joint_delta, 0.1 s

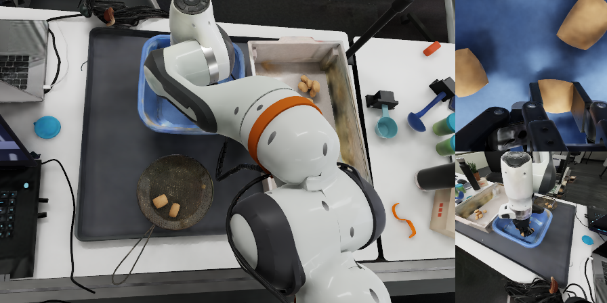R joints 1 50 17 -79 -18 128 37, 716 179 25, 0 0 -100, 25 97 0, 27. Camera 299 200 855, 23 -16 -96, -3 -99 16

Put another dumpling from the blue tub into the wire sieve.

R495471505479505491504499
